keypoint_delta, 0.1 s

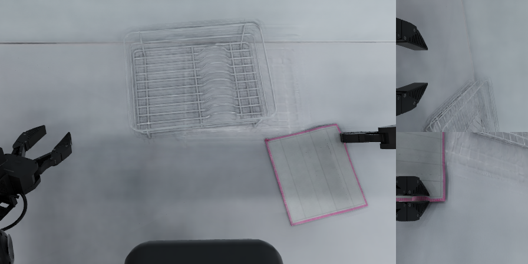R 467 830 238, -39 89 23, 91 34 24, 9. L -333 734 211, 22 59 78, 97 -1 -26, 63. Camera 854, 3 96 29, 100 -4 0

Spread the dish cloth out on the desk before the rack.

R465494495508502506492496501 L509499502459505508538506486
